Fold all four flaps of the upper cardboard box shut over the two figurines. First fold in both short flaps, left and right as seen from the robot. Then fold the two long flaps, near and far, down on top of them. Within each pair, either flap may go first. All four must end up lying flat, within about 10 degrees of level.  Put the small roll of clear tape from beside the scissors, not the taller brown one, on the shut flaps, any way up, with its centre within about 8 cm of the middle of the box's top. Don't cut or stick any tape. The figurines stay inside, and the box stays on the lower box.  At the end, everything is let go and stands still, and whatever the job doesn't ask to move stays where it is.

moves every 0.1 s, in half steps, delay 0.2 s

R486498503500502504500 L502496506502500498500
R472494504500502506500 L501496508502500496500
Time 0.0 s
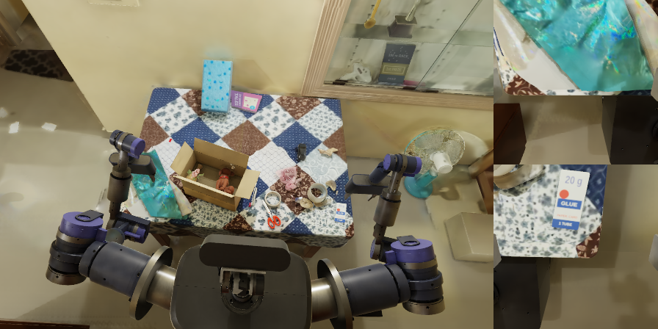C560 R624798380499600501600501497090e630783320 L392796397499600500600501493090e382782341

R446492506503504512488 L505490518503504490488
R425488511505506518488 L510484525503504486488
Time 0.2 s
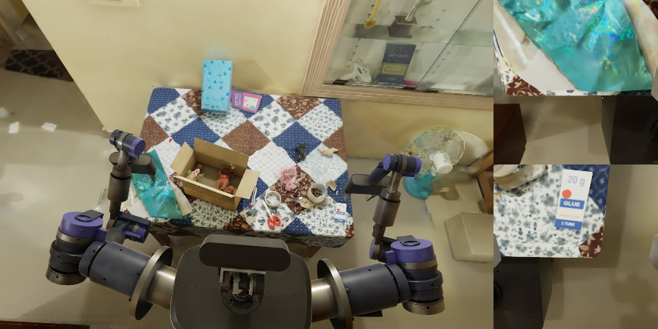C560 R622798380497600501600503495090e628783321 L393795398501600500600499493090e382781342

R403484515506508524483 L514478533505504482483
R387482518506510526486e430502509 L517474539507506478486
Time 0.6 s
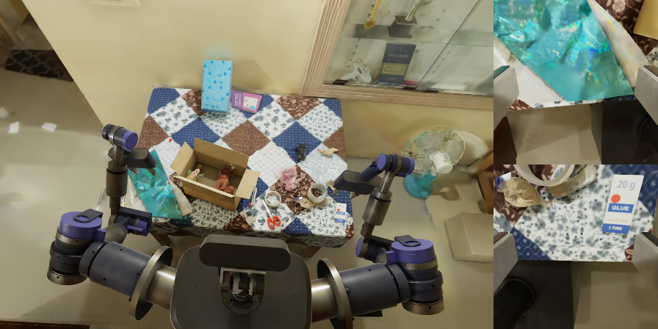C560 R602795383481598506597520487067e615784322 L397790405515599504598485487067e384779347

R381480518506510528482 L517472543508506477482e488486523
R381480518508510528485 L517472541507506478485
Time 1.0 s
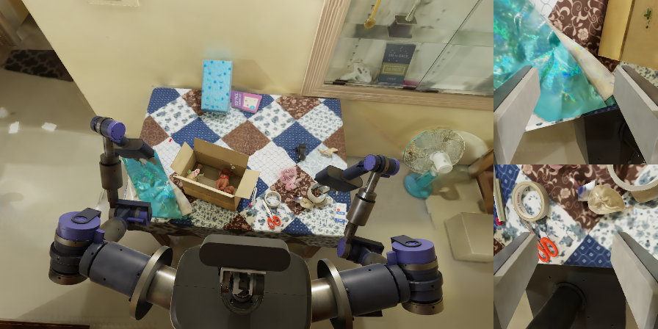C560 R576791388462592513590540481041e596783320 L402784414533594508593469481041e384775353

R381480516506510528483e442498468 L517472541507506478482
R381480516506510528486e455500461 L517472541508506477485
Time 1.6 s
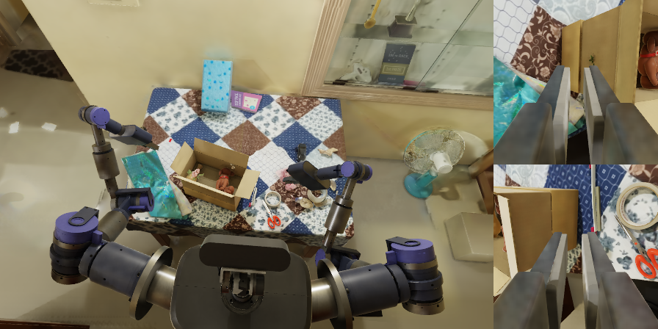C560 R542785394441576526572565474006e579783310 L409775426555583511581450471006e386770360

R486498503 L498498506
L496504502
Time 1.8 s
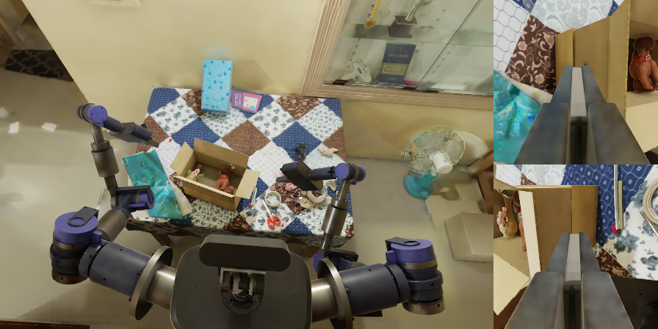C560 R537784395438574527569568474000e579783308 L410773428557581511580448470000e386770361

L494504500
L494504500
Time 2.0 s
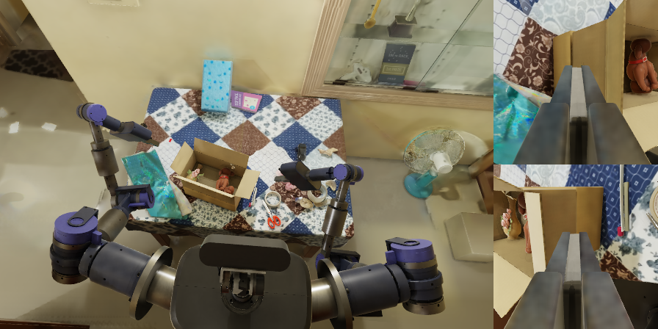C560 R536784394438574527569568474000e580784308 L410773428558581511580447470000e386769361

L496504500
L496504500
L496504500
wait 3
R488512497 L510512497
R476522494 L520524495500500502500
R455542485e520516465 L535546490502500506500
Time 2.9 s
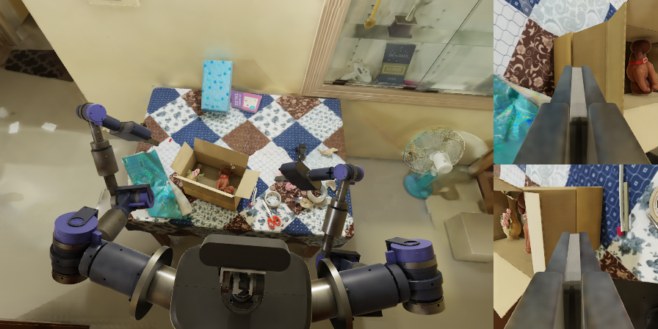C560 R536785395438573527569568474000e579784307 L410774428558581512580447471000e386770361

R439558480e525520454 L549562485503500508500
R437558482 L555558482502500506500
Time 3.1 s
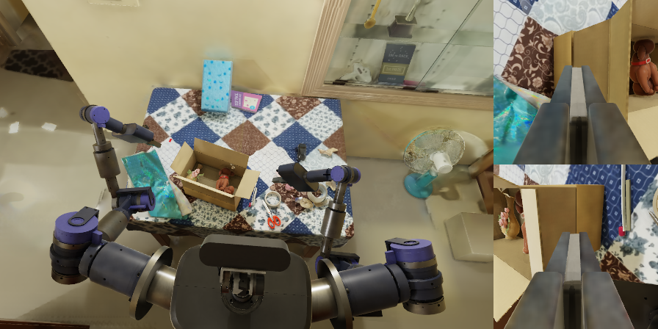C560 R530789393438573527569568474000e581785303 L413779428556582513581449470000e388773357

R433546486 L557548482502500506500
R438510496e503500508 L559518480
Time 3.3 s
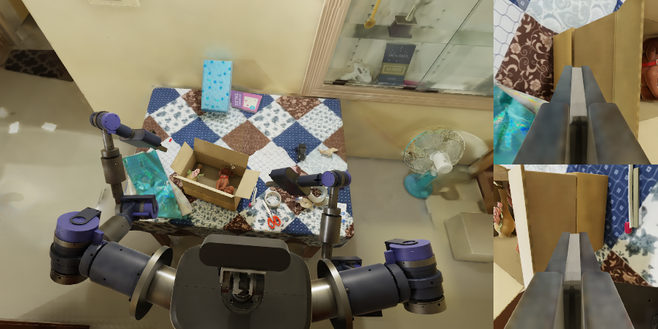C560 R524796391438574527569568474000e581786299 L419785426554583513582451470000e391777352

R442476508498500498500e509496543 L559490478
R451456517497498492500 L557482478
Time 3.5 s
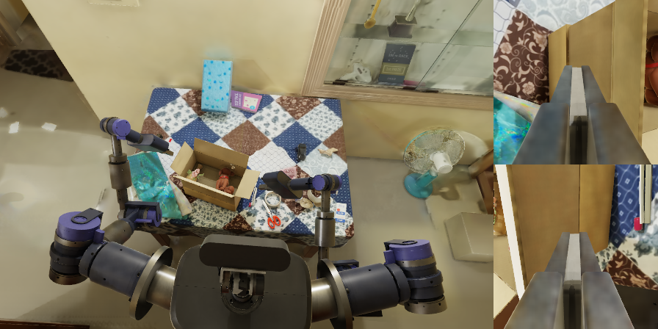C560 R516798390438574526569567473000e580786299 L425788423553584513583453470000e395779349

R453442517497498488500 L555482480
R445448522497500486500e474464588 L555494480
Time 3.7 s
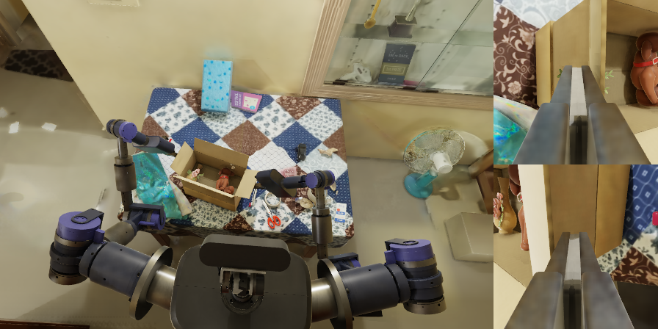C560 R512794392440576525571565473000e579785305 L432786421553584514583453470000e399779348

R437458524495500484500e480460592 L557504480
R436482526497498482500 L551518481
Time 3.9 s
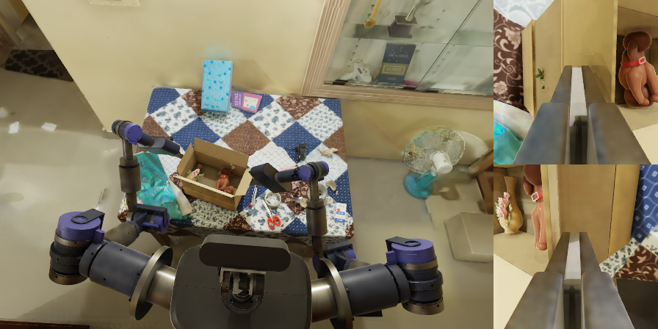C560 R505788394444579524574561471000e576781314 L438784419553584514583453469000e403779347

R432500529497498484500 L545532483
R439522522495500486500 L533534488
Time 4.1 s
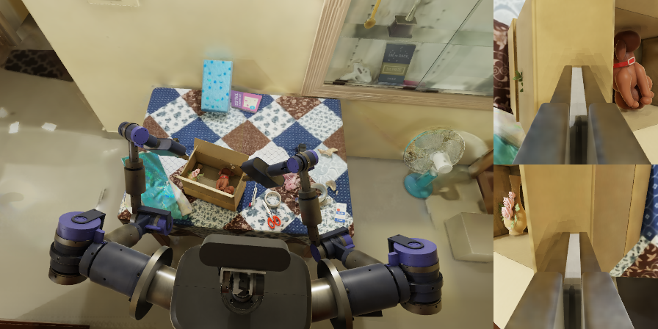C560 R499786397449583523578556471000e572776321 L443786417553584514583453469000e406780345

R447538518495500488500e497474544 L523532490
R467540510497500492500e519490537 L514528493
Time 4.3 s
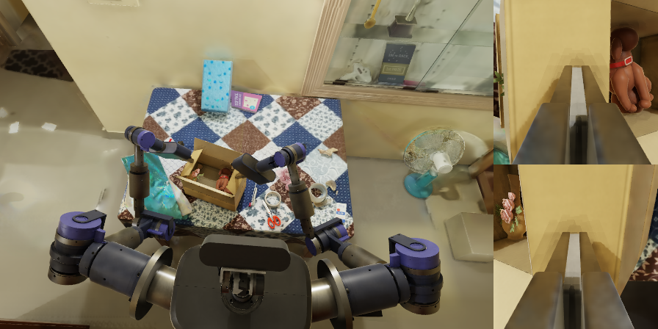C560 R492788400454586521581551470000e569773326 L447789416553584514583453469000e407782341

R487534511 L508524495e481510485
R492524505 L504518498e477506492
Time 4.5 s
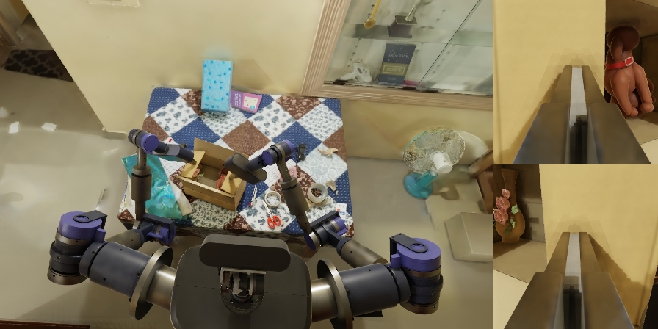C560 R487792401456588520582548469000e569771329 L449792415553584514583453469000e407783339

R496516500 L500512498
R498508500e517500517 L500506500
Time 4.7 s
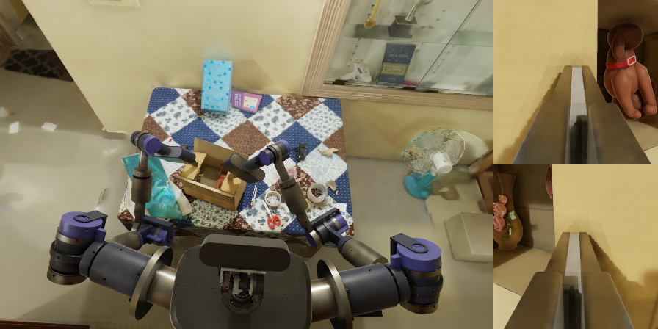C560 R487795401457588520582548469000e570771330 L449794415553584514583453469000e406784338

Re517498519
hold
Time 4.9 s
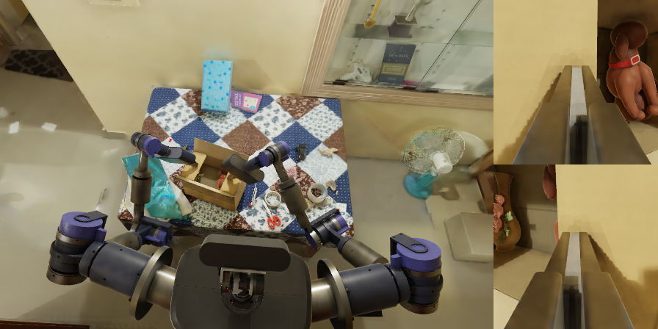C560 R486797400457588519582547469000e571771330 L449795415553584514583453469000e405784337

hold
hold
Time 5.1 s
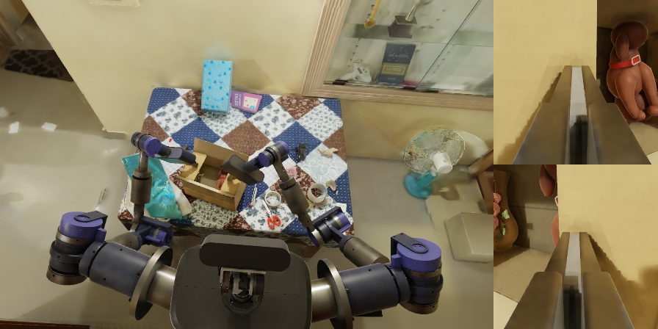C560 R486797401457588520583547469000e572772331 L449795415553584514583453469000e405784337

hold
R498486498 L502488500
R496472496 L504474502
R481452483508504497500 L517454515494504502500
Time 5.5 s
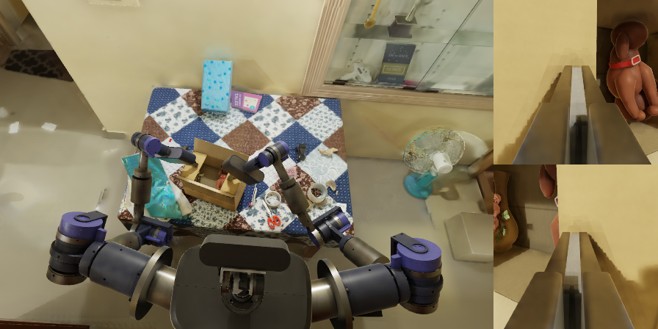C560 R486796401457588520583547469000e572771332 L449795415553584513583453470000e405784338

R464438470514508495500e485484513 L532440524488508503500
R449434459520510495500e479482513 L547434537484510503500
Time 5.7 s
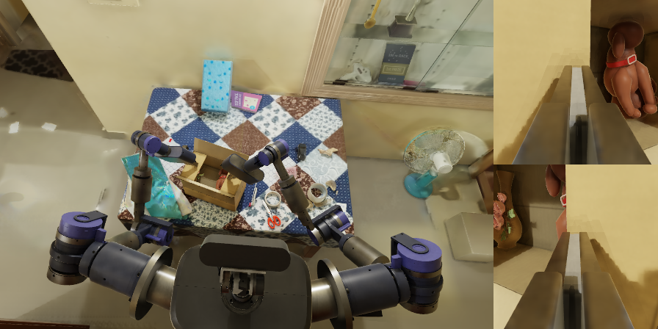C560 R485791400458588523582547468000e571770333 L451790416552585511583453470000e407781343

R441436454524510494500 L557436544482510503500e529422602
R432444446524510494500 L562440550482512503500e526416594
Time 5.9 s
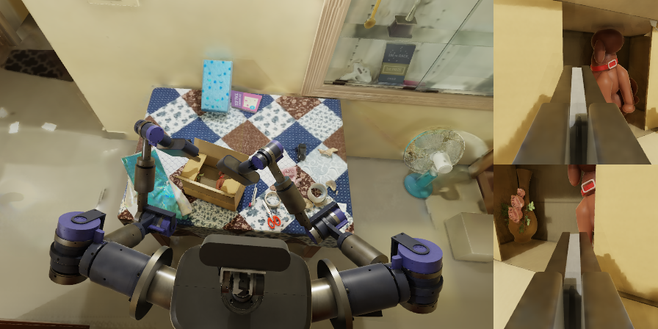C560 R480783396461587530582548468000e568768333 L455784419551586504582452470000e410774353

R430450443524512494500 L560448550480512505500
R434474438520510495500e462476499 L562464556484510503500
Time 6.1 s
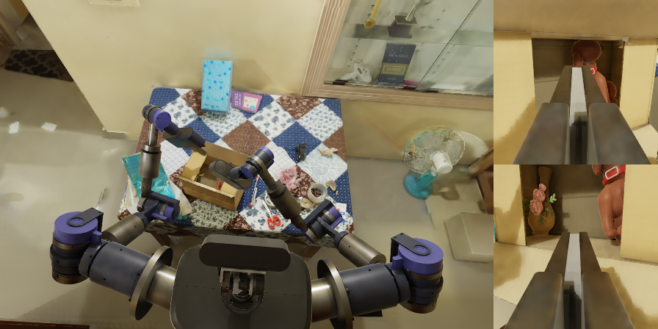C560 R473778390464585539582549469000e562766331 L462778424550586495582451470000e414765363

R435494432514506497500e470478502 L560482564488508503500
R454524449508502497500 L550510557492504503500
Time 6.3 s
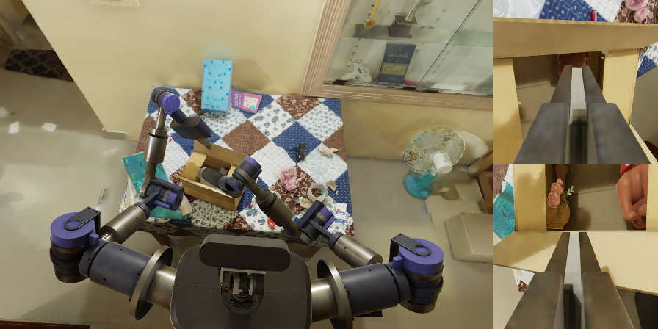C560 R465774383467582547581550469000e557763330 L469774430548587488582450470000e417756371

R465546460 L541528549
R485558491 L524546522
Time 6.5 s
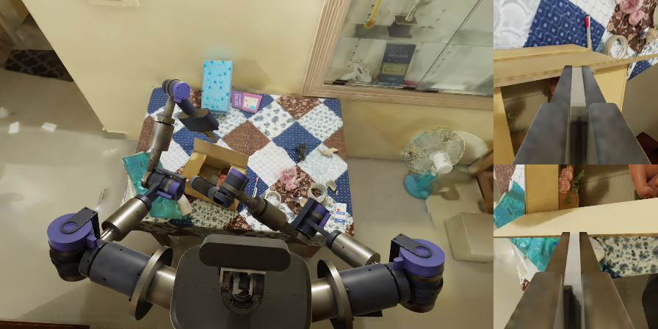C560 R459776377468580550581551470000e555763329 L475774437547587484581450470000e419749376

R499558514e529512520 L508552501
R512532535e533498540 L492536472
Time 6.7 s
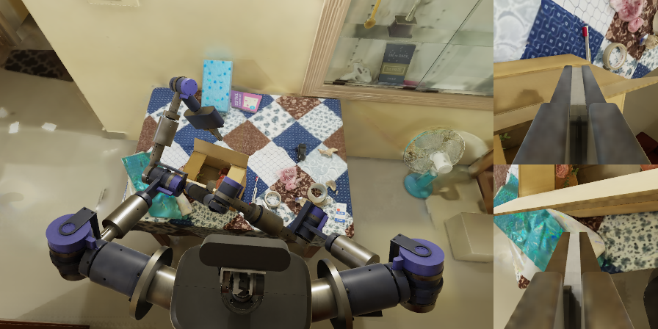C560 R457782375469580550581550470000e556764328 L477779440547587484581450470000e419748377

R519502551 L483516451
R522488557 L478506437
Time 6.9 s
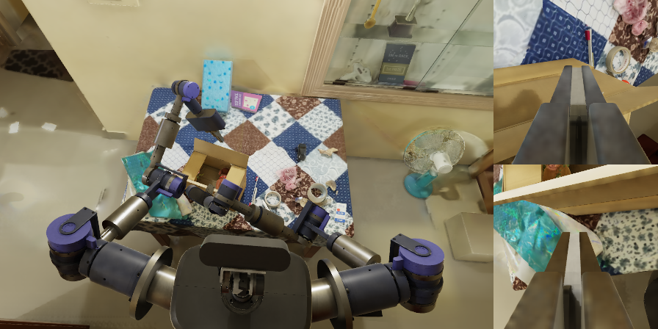C560 R458787378469581550581550470000e559765331 L477784437547587483581450470000e419751374

R522482559 L475498430e479550463
R522494559 L475510432e477550461
